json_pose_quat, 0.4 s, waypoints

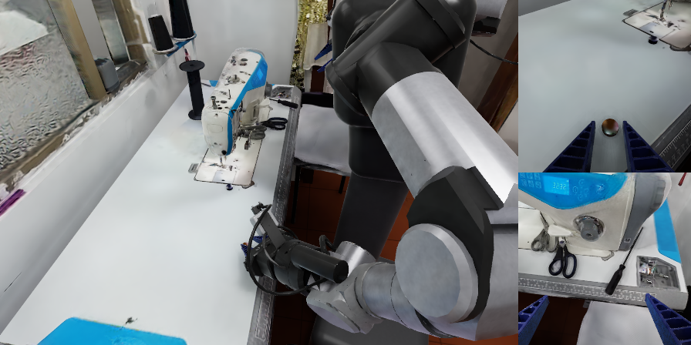R 237 -421 200, 74 30 -60, 38 -92 2, 103. L 184 282 42, 80 -37 -47, -42 -91 0, 31. Camera -20 658 652, 31 -67 -67, -91 -41 -1
{"right": {"position": [0.237, -0.421, 0.200], "rotation": [0.080, -0.878, -0.179, -0.437], "gripper": 0.103}, "left": {"position": [0.184, 0.282, 0.042], "rotation": [0.110, 0.836, -0.184, 0.504], "gripper": 0.031}}

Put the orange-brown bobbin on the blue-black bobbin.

{"left": {"position": [0.193, 0.276, 0.010], "rotation": [0.110, 0.837, -0.184, 0.503], "gripper": 0.032}}
